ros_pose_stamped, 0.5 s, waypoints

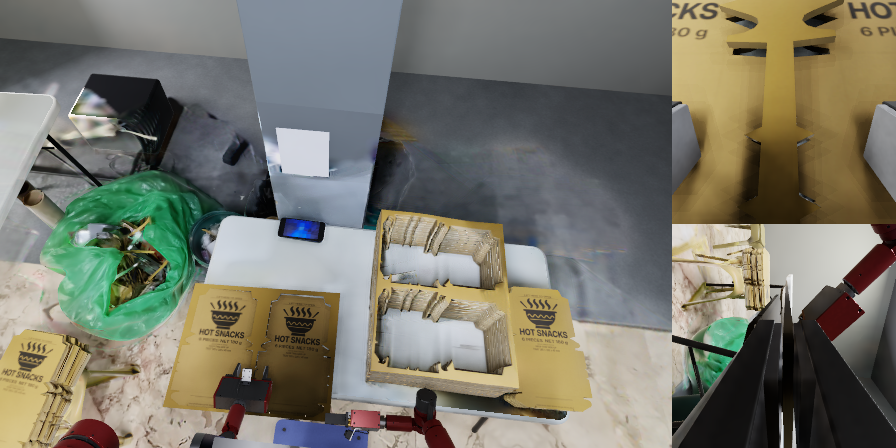R 180 -31 30, -4 100 -6, 0 6 100, 5. L 292 224 23, 75 1 -67, 1 -100 0, 77. Camera 77 -28 1398, 49 3 -87, 10 -99 2
right_pose: {position: {x: 0.1796, y: -0.0309, z: 0.0303}, orientation: {x: 0.013, y: -0.730, z: -0.684, w: 0.012}}
right_gripper: {position: 0.0046}
left_pose: {position: {x: 0.2916, y: 0.2240, z: 0.0233}, orientation: {x: -0.913, y: -0.004, z: -0.409, w: 0.001}}
left_gripper: {position: 0.0770}

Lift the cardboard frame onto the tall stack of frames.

right_pose: {position: {x: 0.1697, y: -0.0313, z: 0.0458}, orientation: {x: 0.008, y: -0.708, z: -0.706, w: 0.007}}
right_gripper: {position: 0.0000}
left_pose: {position: {x: 0.2910, y: 0.2251, z: 0.0370}, orientation: {x: -0.913, y: -0.005, z: -0.407, w: 0.003}}
left_gripper: {position: 0.0775}
